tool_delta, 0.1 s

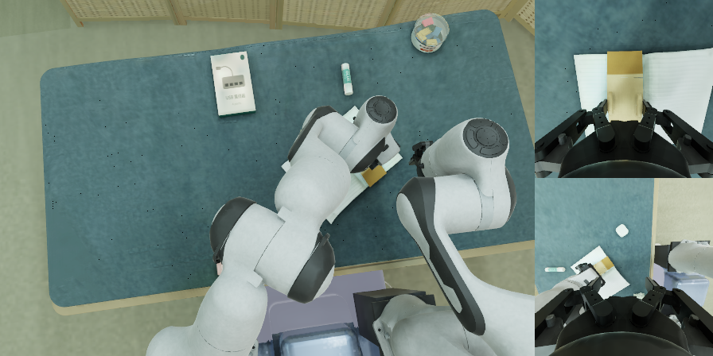R 336 1012 203, -1 100 -2, 9 -2 -100, 85. L 257 1278 347, 2 100 -2, -78 1 -62, 61. Camera 1314, 0 98 21, 100 0 0

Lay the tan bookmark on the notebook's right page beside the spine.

L497501499499496498481
